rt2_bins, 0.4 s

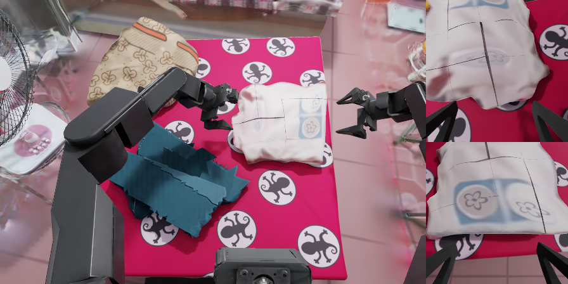R 553 -329 127, 21 67 -71, 98 -13 17, 94. L 553 6 128, 1 -72 -69, -98 14 -16, 87. Camera 85 44 849, 46 2 -89, 3 -100 -1

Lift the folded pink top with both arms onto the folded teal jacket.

0 131 116 95 124 128 129 14 127 139 96 130 129 134 30
